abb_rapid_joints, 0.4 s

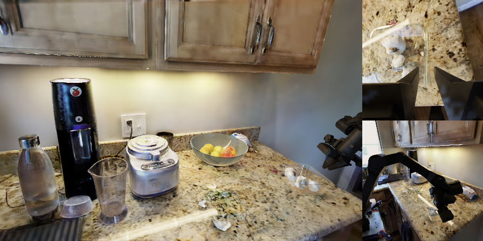R joints -27 123 87 -45 -19 -7, 410 -150 103, 29 22 -93, -27 -91 -30, 24. Camera 20 698 502, 88 -36 -31, -36 -93 5
MoveAbsJ [-27.5,122.6,86.7,-44.5,-19.1,-7.3], vmax, fine, tool0;
g_MoveTo 24.4;

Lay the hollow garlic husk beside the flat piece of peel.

MoveAbsJ [-28.0,121.8,87.3,-46.4,-19.0,-8.0], vmax, fine, tool0;
g_MoveTo 75.7;
